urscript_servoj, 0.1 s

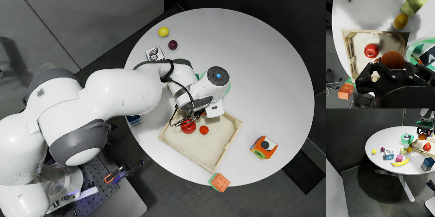R joints -2 37 -10 -101 9 138 54, 650 -130 117, 0 0 -100, 94 34 0, 69. Camera 340 -255 1063, 18 24 -95, 78 -63 -1
servoj([-0.0397, 0.6535, -0.1748, -1.7625, 0.1510, 2.4056, 0.9412])
rq_move(57)

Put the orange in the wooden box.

servoj([-0.0988, 0.7186, -0.1785, -1.6684, 0.1567, 2.3716, 0.8831])
rq_move(173)
